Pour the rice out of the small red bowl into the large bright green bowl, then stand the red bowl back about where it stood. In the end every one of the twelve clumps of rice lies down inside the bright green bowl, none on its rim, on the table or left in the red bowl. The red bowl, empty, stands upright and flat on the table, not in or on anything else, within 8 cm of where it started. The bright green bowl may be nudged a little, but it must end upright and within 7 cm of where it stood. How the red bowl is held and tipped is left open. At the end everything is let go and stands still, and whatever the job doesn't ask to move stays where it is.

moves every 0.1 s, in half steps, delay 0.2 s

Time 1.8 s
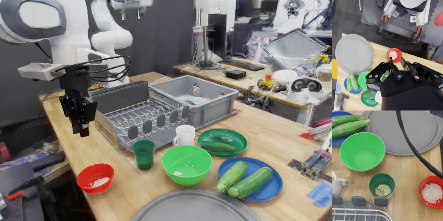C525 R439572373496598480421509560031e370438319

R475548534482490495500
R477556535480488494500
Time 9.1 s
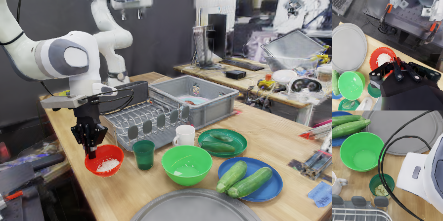C525 R441594380499594467413515546006e393442342

R587468514532504512494
R594472520532504512494
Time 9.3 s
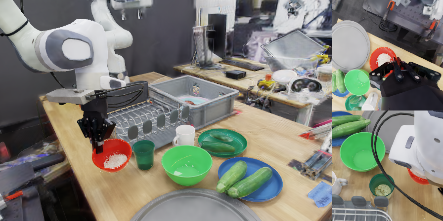C525 R447589379496597475414509550006e391441338

R601476526533504511494
R606480531533504511494
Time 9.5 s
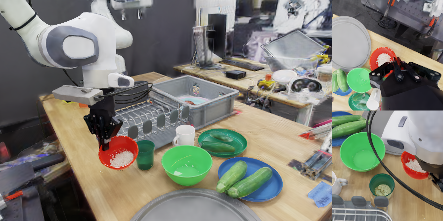C525 R454586380492598485415501553006e391440336

R608488532531504510494
R608492534531504510494
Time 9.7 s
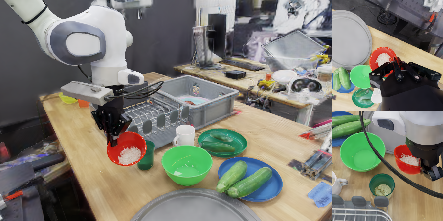C525 R458584381490599491416496554006e392440336

R609496537533502511494
R607496538533502511494
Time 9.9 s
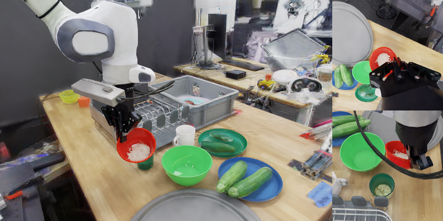C525 R467582383488599501418490556006e396441336

R607496541533502511494
R606496544533502511494
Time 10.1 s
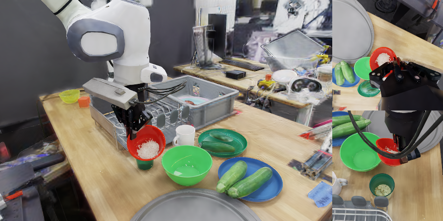C525 R474581385487599510419484557006e399443337

R600496546533502511494
R577500538525500509494
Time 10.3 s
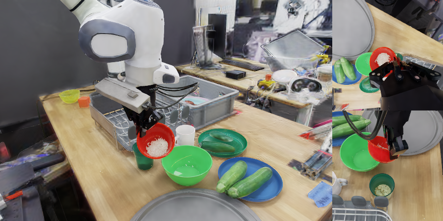C525 R479581387486598515420480557006e402444338

R567500535523498508494
R557500537521498507494
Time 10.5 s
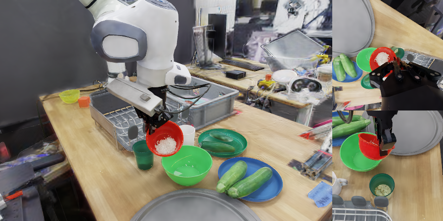C525 R485580389485596522422475557006e406446339

R553498537521496507494
R550496533520496506494
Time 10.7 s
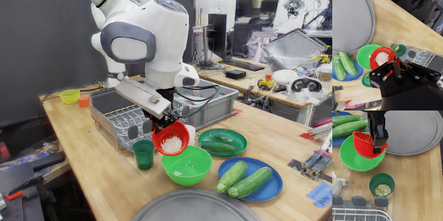C525 R489580390485595526423472557006e409447340

R545496530518496505494
R540498528516496504494
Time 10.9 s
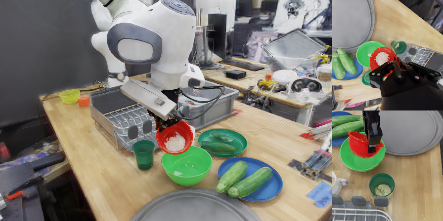C525 R492580392484594530424469557006e412449340

R536498526516496504494
R533498524516496504494
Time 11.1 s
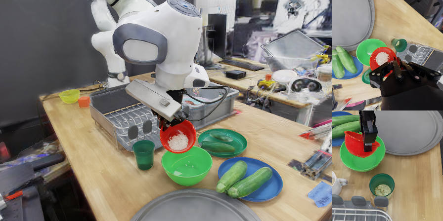C525 R494580393484593532424467557006e413450341

R533496524516496504494
R531496523514496503494
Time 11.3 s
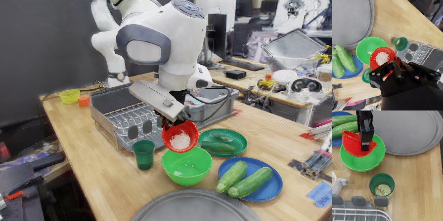C525 R496580394483592534425466556006e415451341

R526496520512496502494
R520496517512496502494
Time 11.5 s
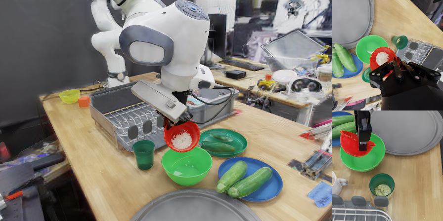C525 R497580395483592535425465556006e416451341

R516498517511494501494
R513498514511494501494
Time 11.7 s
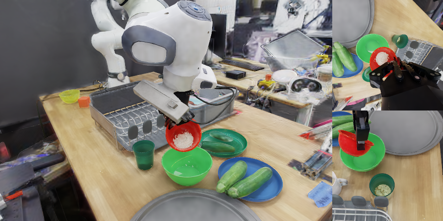C525 R498580395483592536425464556006e416451341

R513496514510494503494
R513496514510494503494
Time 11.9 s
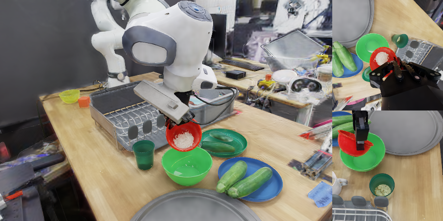C525 R498580395483592537425464556006e417452341

R512498511508496502494
R510500507
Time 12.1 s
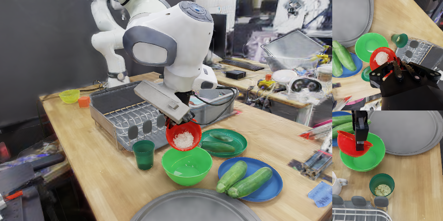C525 R498580396482591538425463555006e417452341

R504502505
hold
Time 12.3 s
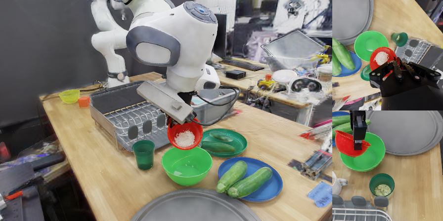C525 R500579397482590540425461553006e418452341

hold
hold
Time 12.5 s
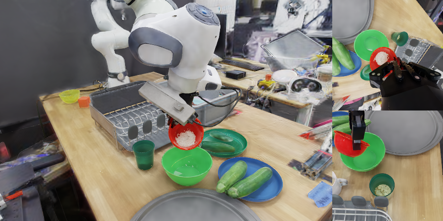C525 R500580397481590540425461552006e419453341

hold
hold
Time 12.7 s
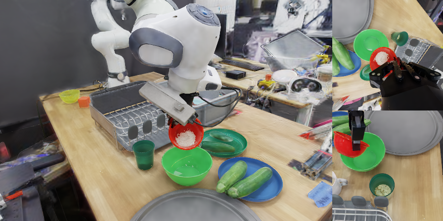C525 R500580397481590540424461552006e419453341

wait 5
R499498497504502500494
R499496497509504500494
R500496496523506503494
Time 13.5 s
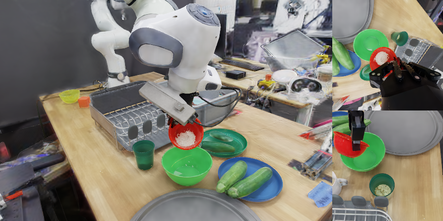C525 R500580398481589541425460552006e419453341

R500496491534508504494
R499498488544510503494
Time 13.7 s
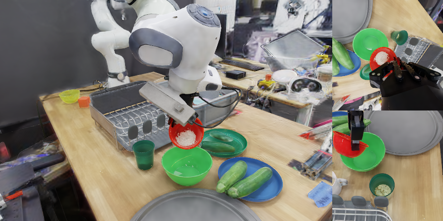C525 R501579398481588543425459552006e419453341

R500502487548512503494
R499504488551512502494
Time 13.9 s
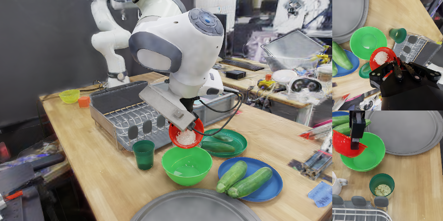C525 R501578398482583552427453550006e420453339

R498508490551510502494
R497510492549508501494
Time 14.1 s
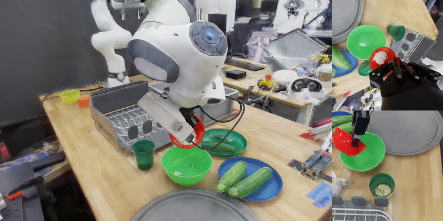C525 R501577397483575564430446546006e421453336

R499512493546506502494
R499510493545506501494
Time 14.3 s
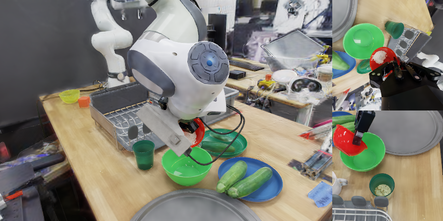C525 R501577396485566574431439540006e423454333

R499510493543504500494
R498508490543502500494
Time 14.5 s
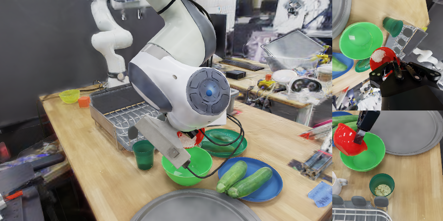C525 R501577395487556582432435534006e426456330

R498508490543500500494
R504510488543500500494
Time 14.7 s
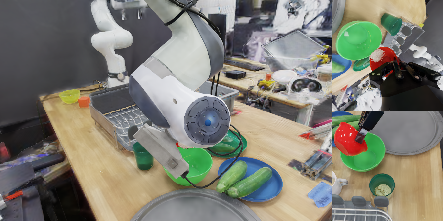C525 R501577394488546588433431527006e429458328

R507510488543500500494
R508512489543500500494
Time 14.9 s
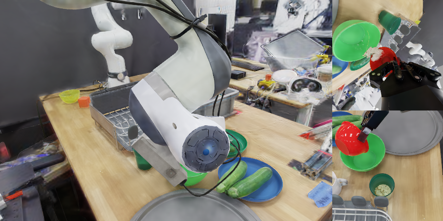C525 R500576392488534593433428518006e432462324

R508514489544500498494
R507516495532498499494
